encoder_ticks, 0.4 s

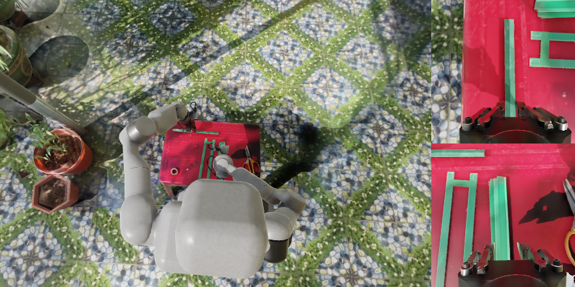R joints -39 64 -31 106 106 -29 86, 365 -48 72, 26 -1 -96, 0 -100 1, 37. L joints -18 -73 107 -48 -57 6 41, 568 141 22, 0 -24 -97, -100 0 0, 15. Camera 50 -19 1378, 31 2 -95, 8 -100 1
1603,2772,1696,3256,3256,1718,3026,37,1839,1216,3265,1501,1398,2112,2518,15

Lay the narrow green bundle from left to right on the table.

1603,2772,1696,3256,3256,1718,3026,37,1863,1216,3232,1520,1429,2115,2527,10
